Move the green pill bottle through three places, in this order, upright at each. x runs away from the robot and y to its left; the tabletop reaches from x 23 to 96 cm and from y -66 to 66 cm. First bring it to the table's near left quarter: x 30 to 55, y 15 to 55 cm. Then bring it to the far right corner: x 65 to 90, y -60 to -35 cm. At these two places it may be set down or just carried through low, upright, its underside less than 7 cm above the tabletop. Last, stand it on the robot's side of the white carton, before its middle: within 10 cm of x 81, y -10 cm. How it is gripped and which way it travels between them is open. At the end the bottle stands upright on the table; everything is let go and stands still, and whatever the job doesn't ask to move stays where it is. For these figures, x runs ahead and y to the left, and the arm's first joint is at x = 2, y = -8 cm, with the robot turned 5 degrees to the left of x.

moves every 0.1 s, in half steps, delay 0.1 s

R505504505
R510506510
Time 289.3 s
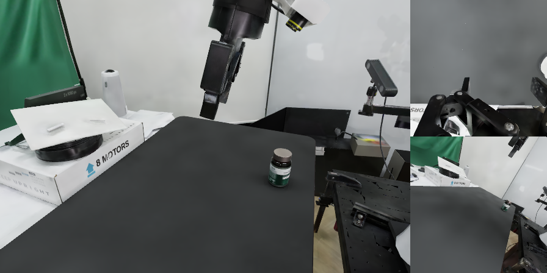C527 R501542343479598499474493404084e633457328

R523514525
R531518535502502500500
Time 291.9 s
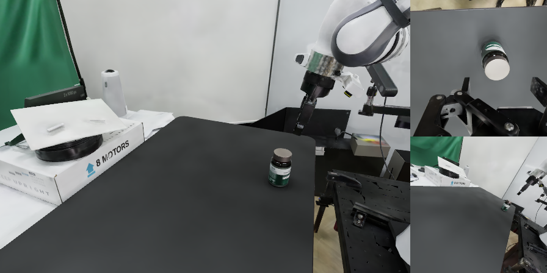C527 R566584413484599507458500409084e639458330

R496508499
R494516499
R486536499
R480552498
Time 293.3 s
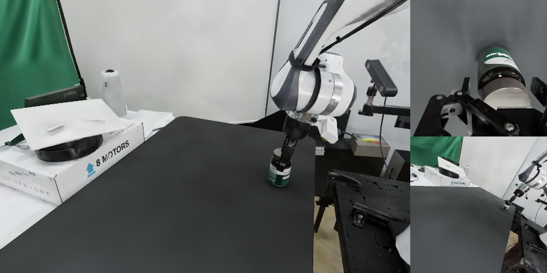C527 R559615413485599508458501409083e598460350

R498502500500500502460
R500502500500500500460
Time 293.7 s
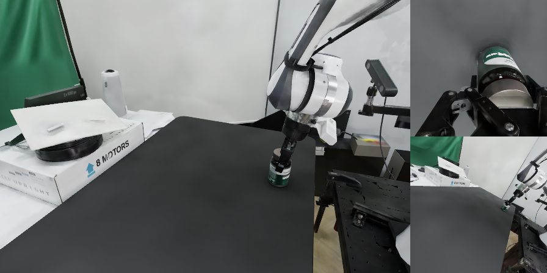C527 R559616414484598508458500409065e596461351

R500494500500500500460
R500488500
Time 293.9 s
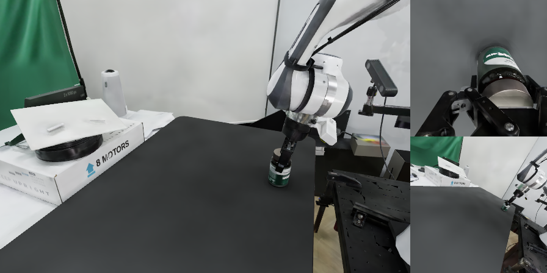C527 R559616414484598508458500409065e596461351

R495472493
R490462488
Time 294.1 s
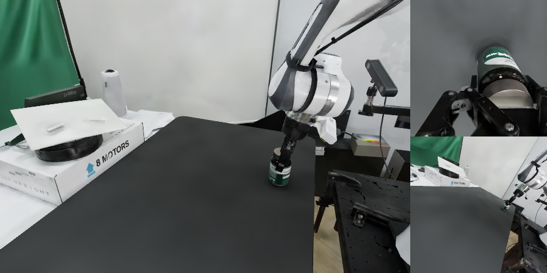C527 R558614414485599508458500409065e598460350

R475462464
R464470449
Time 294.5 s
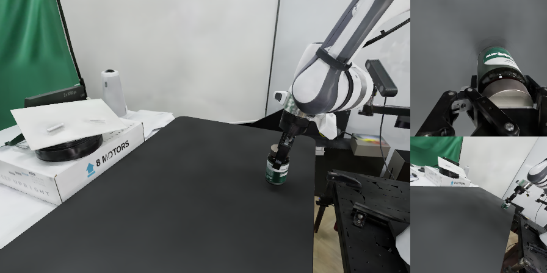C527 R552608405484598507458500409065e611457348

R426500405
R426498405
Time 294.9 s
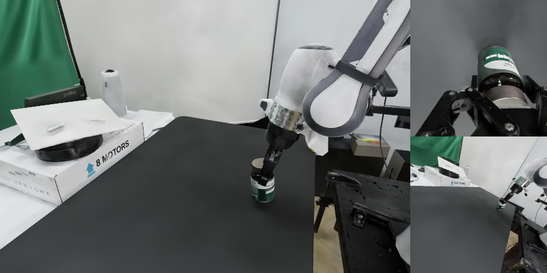C527 R537608385484598507458500409059e608457344

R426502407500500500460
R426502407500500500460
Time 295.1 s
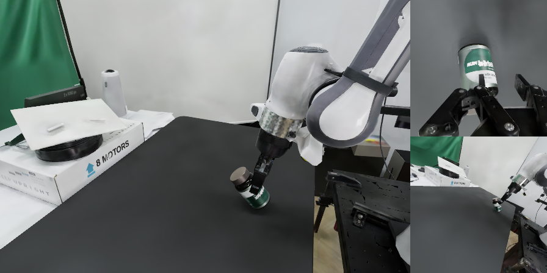C527 R530607375484598507458500409042e606457342

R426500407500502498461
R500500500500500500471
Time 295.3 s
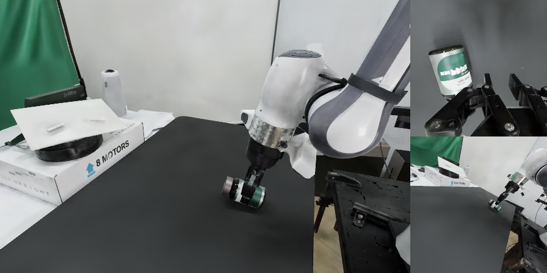C527 R522608365484598507458500409024e602458341

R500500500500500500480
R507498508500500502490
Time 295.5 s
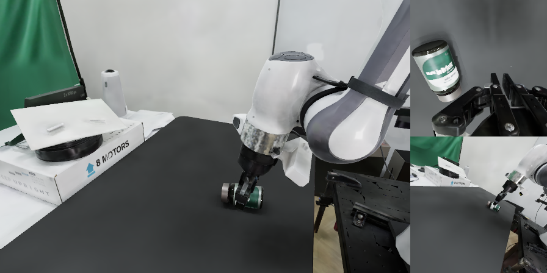C527 R521608365484599507458500409006e601458340

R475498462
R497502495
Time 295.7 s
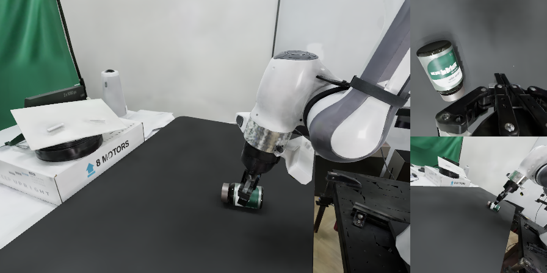C527 R520608362484598507458499409000e601458340

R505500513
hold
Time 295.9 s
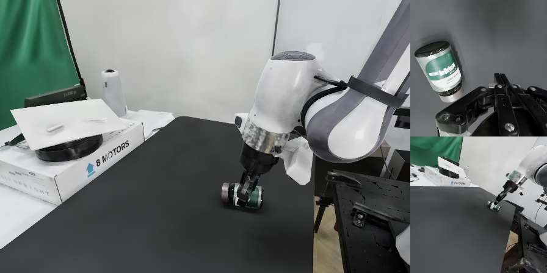C527 R520608363484599507458500409000e601458340

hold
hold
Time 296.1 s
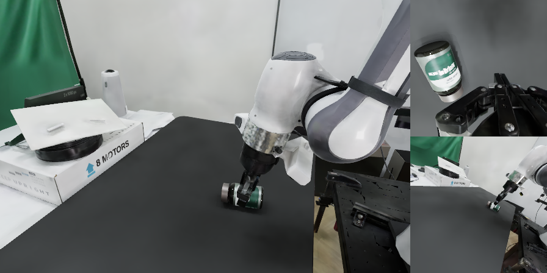C527 R520608363484598507458500409000e601458340

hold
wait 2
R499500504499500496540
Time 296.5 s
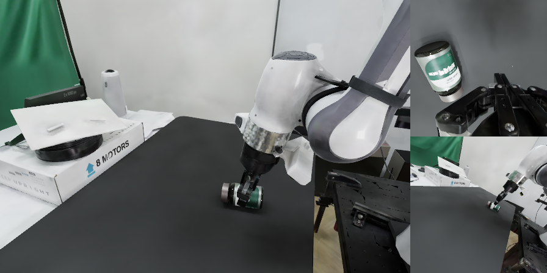C527 R520608363484598507458499409000e601458340

R498500508498500491540
R495500515496496483540
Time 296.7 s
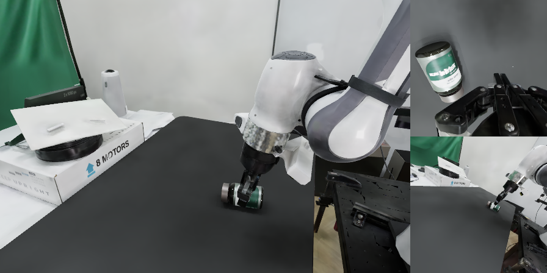C527 R520608363486599507458500409006e601458340

R494500519493496476540
R493502525488496469540
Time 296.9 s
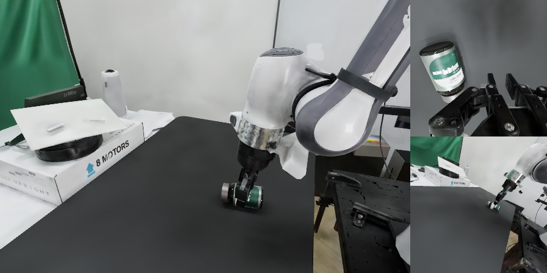C527 R521608365492600505459501409024e600458340

R490500527487494465540
R490500529485494464540
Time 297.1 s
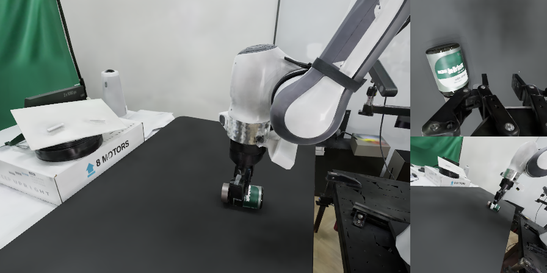C527 R520608367504600501461502408042e596459341

R490502529487494465538
R492502527487494465529
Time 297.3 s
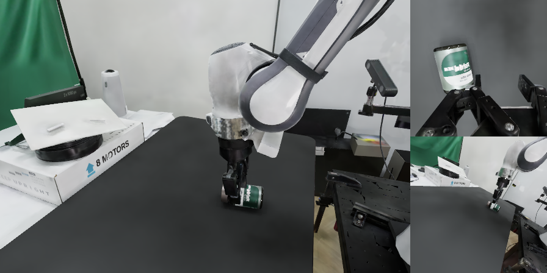C527 R520607371517599496463503407059e590462343

R492500527487494465520
R490498527487494465511
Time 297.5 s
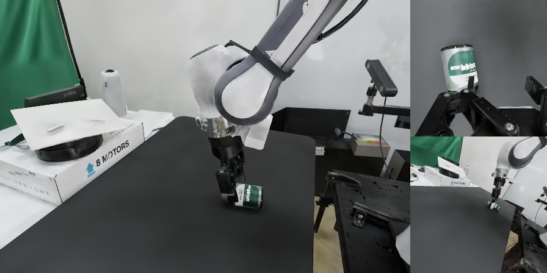C527 R520608373529595493465503406077e584465345

R490498529487494465500
R490500529488494463500
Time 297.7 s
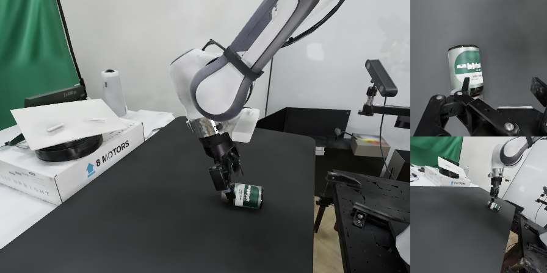C527 R519607376541590489468504405084e577469347

R490498529488494463500
R490498529485494464500
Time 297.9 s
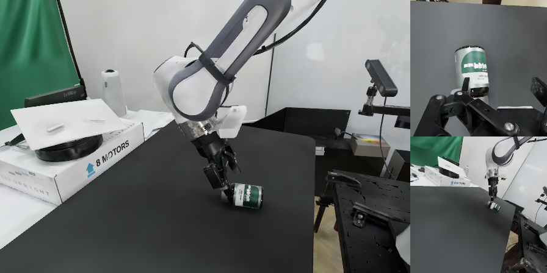C527 R519607379553584487470504405084e569475350

R490496529485494464500
R490498529487494465500
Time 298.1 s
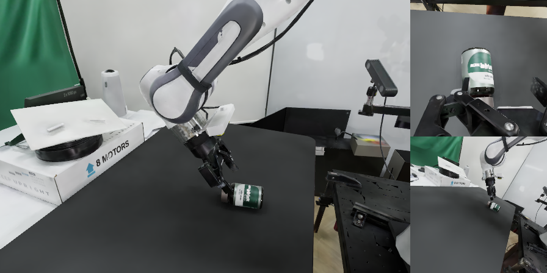C527 R519607382564575484473503404084e562483352

R486498526487494465500
R487498522488494469500
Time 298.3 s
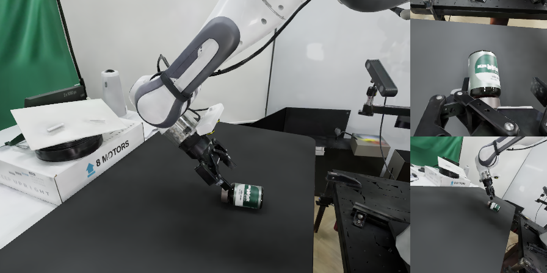C527 R518607386573566483475502403084e555492355

R489496522488496471500
R491496514492498482500
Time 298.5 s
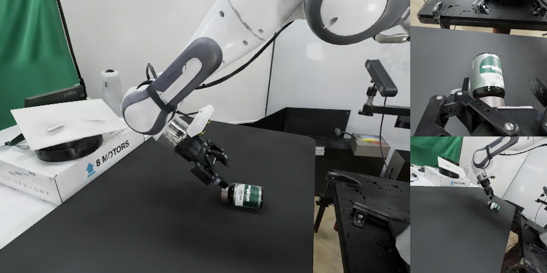C527 R518607388581556482477501403084e550502357

R492498509494498489500
R496498501
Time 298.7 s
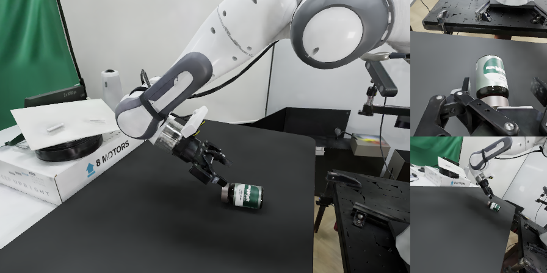C527 R517607390584551481477501403084e548508359

R498498498
R497502495
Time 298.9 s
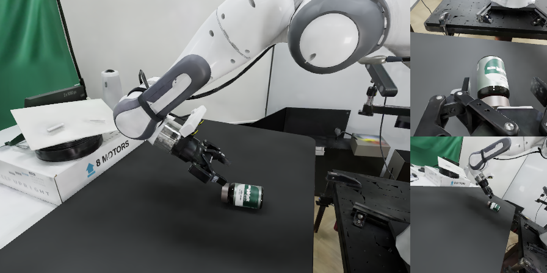C527 R517606390585550481478501402084e547510359

R499502496
R499500496
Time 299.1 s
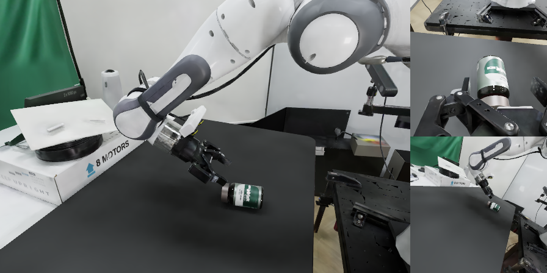C527 R517607390585550481478500402084e547510359

R498500498
hold
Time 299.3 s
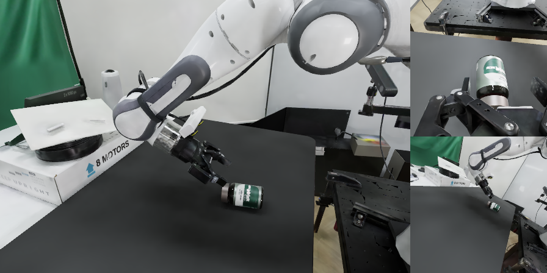C527 R517607390585550481478500402084e547510359

hold
hold
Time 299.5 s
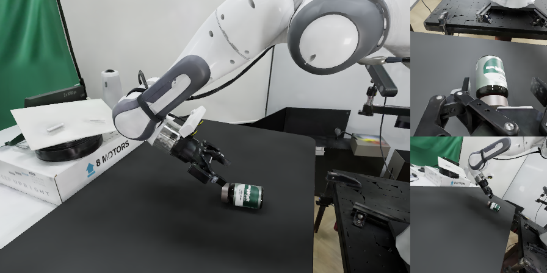C527 R517607390585550481478500402084e547510359

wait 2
R502506500
R506512499
R513530499
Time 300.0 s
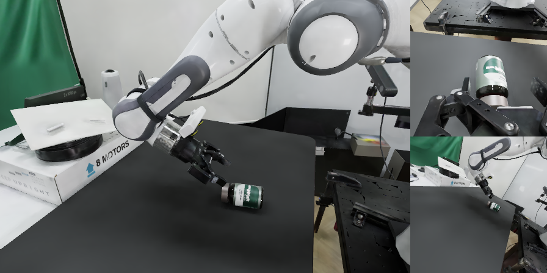C527 R517607390585549481478500402084e547510359

R517544497
R519552498
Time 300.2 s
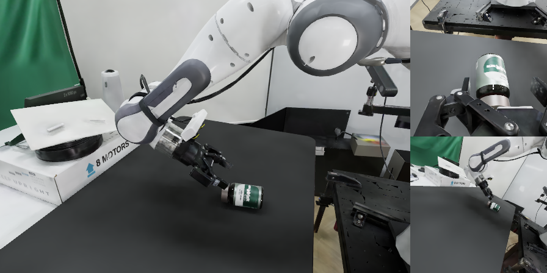C527 R518610389585549481478500402084e547511359

R521554496
R517544496
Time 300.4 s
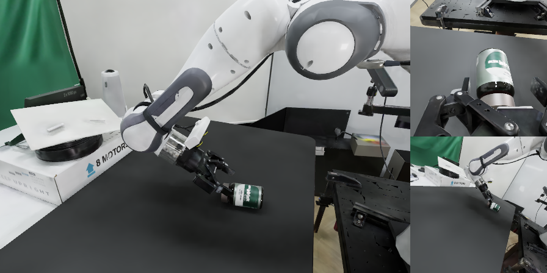C527 R520616389585549481478499402084e546512359

R515536495
R511524498
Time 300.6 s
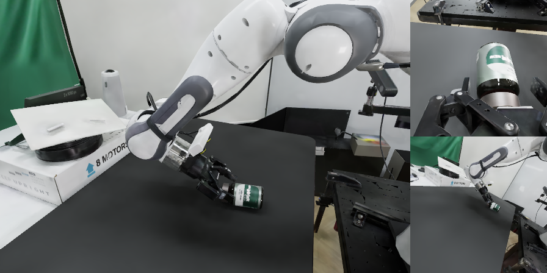C527 R522620389585549481478500402084e546513359

R509520498
R506514499502500500460
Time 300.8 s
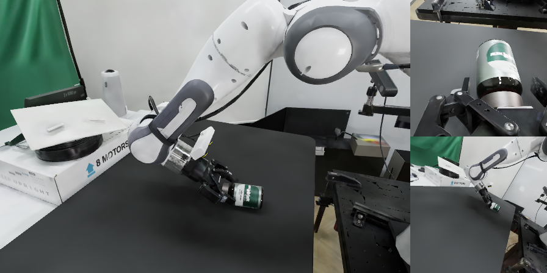C527 R523622389585549481478500402084e546513359

R504510499502500500460
R502504498500500500460
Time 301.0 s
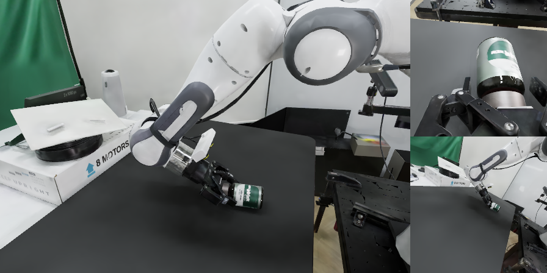C527 R524624389585549481478500402077e546514359

R500502498500500500460
R500502500500500500460
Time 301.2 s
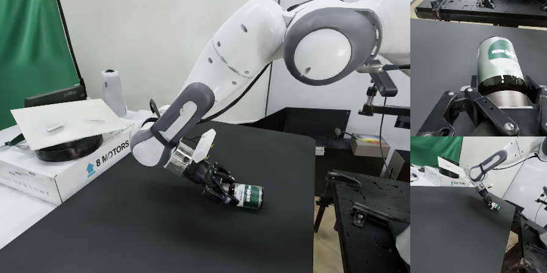C527 R524624388585549481478500402065e546514359

R500502500500500500460
R500496500500500500460
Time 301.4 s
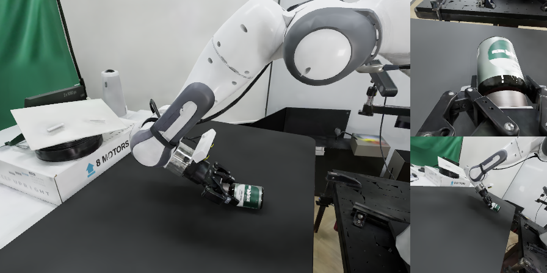C527 R524624388585549481478500402065e546514359

R500488500
R500474498502500502490
R500460498
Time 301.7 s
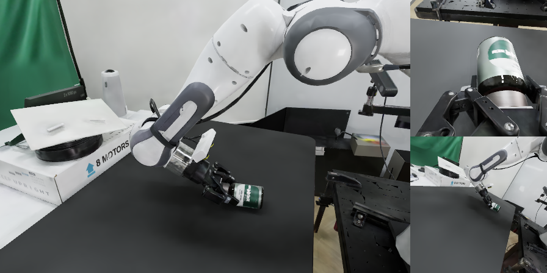C527 R524623389585550481478500402065e546513358

R498450491502498511490
R496452489503498517490
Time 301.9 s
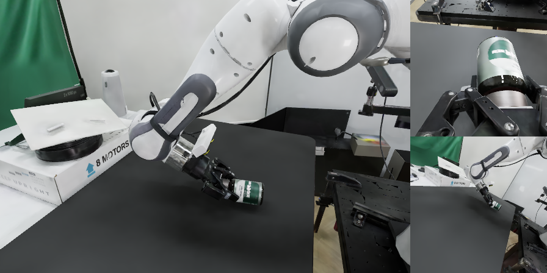C527 R523619388584551481478500402065e547508358

R493454476506496528490
R490456469509496535490
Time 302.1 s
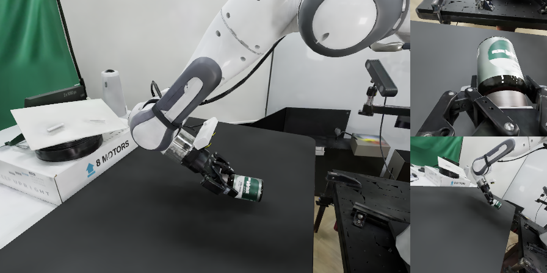C527 R522614387580558483479499402065e550500356

R483466455510494541490
R483472447507494542490
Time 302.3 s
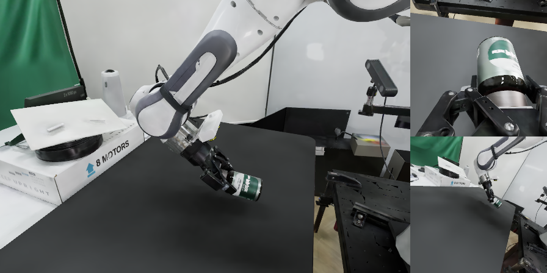C527 R520610384571569486481500402065e556490352

R474488439507492542490
R470498430507492542490
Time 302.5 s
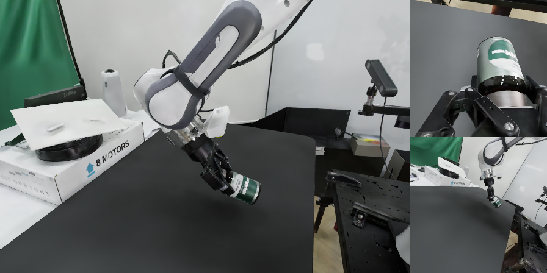C527 R517607378560579490484499401065e564480348

R465504425507492542490
R465502423505490544490
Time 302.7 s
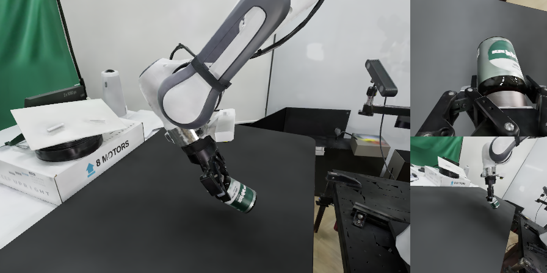C527 R512608371547588494487500401065e570473344

R465500425505490544490
R463500425505492544490
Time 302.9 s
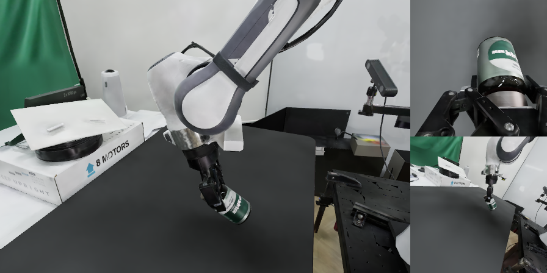C527 R508608363533594497491500400065e576469341

R461502424503492544490
R461500424501490543490
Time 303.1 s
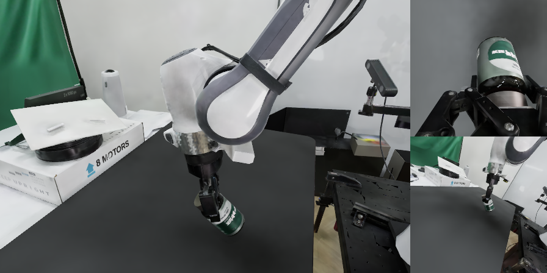C527 R504608355517598499494500400065e581466339

R461498424501490543490
R461498422501490545490
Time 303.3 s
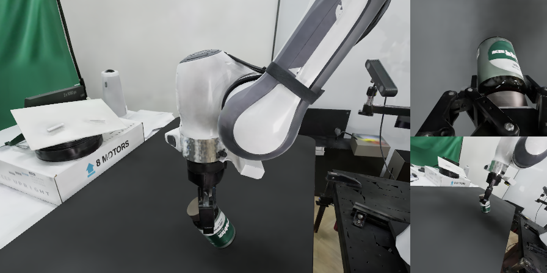C527 R499608348502600500498500400065e584464337

R461500422499492545490
R461500424499492545490
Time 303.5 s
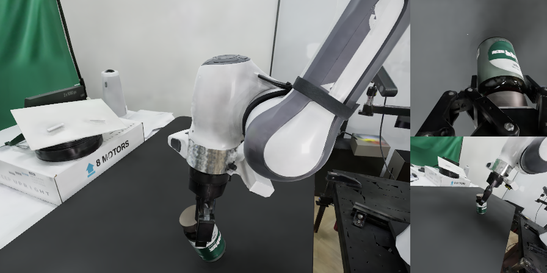C527 R495608340486599500501500400065e585463335

R460498428499490543490
R462500430498490540490
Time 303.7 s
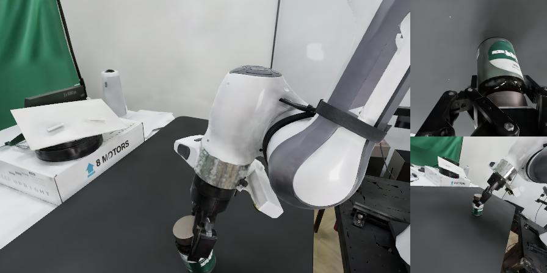C527 R490608332470595499505500400065e584464333

R469500442498492530490
R471498453497494524490
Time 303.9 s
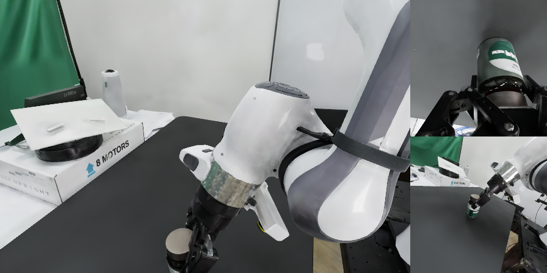C527 R487608325458591497508500400065e580466332

R476494460499494514490
R481496463498496508490
